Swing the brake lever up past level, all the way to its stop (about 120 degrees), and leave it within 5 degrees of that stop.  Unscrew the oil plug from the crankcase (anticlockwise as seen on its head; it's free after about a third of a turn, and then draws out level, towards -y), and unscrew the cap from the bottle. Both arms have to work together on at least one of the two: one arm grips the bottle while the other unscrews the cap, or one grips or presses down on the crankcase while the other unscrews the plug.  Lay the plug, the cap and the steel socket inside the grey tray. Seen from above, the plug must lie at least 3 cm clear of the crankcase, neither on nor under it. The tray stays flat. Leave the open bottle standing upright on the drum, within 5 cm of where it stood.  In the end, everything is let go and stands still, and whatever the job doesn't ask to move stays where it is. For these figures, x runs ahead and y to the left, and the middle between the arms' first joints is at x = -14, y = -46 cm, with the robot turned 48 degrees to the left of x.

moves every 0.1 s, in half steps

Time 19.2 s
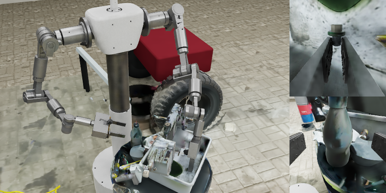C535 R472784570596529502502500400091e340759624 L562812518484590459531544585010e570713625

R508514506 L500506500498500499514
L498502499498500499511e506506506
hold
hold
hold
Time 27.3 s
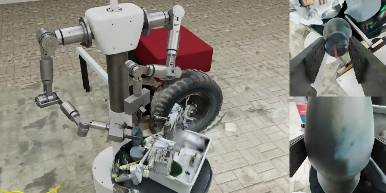C535 R492794573596529502502501400071e358762624 L489769573498600500435499424031e543717623

L500476500
L501484498
L500492500
hold
hold
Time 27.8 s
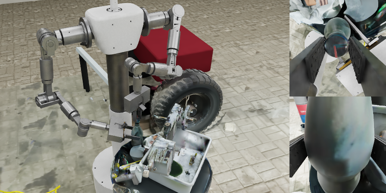C535 R492794573596529502502501400071e358762624 L489766573498600500435499424031e544714621

hold
R500500500500500500524 L504482497
R500500500500500500524 L506464497
R500500500500500500508 L517432489
L529408484
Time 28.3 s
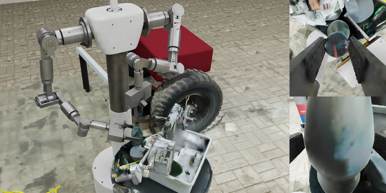C535 R492794573596529502502501400094e357762624 L492756572499600500435499424031e547708618

R484494500 L555408466
R470488500 L577418453
R444476495 L597434445497496501500
R421470494501502503500 L607444439496494500500
R427468470505506516494 L618466440491490504500
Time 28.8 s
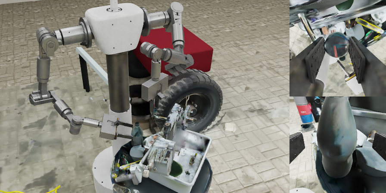C535 R480788572595531502501503400092e350761623 L516737558498600497437496423031e559694614

R441468446508510527494 L622482441486484509500
R465468413511518542488 L627494441485480510500
R484468394516522554488 L627498441483480511500
R519474401515522558488 L614520443485480510500
R550484427515522553488 L597540445486482509500
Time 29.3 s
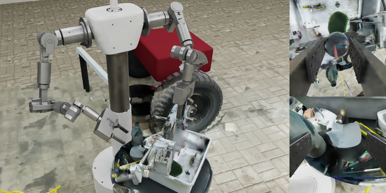C535 R475782551571570495479515403070e362760598 L547738541490598481452479415031e579696620

R585498464515520549488 L567578452489486508500
R608510485514518546488 L540610458492488507500
R600514499512514538488 L520626467495492504500
R583518506511512531488 L508630472496496503500e488546518
R555516507506508519488 L499632481
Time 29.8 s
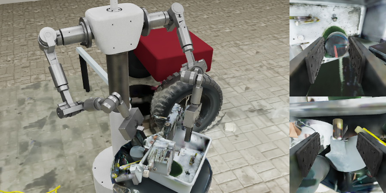C535 R499786548541591496459515410046e404750581 L556769531487596474461471413031e579708626

R531508505502502510491 L494634490
R512504502 L490632493
L489628492
L492602494
L493576496
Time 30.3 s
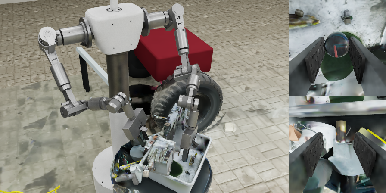C535 R501788549537593497458514410040e408748581 L555801529487596475461471412031e571716627

L496554498
L496538498
L496532498
L498530499
L498522499
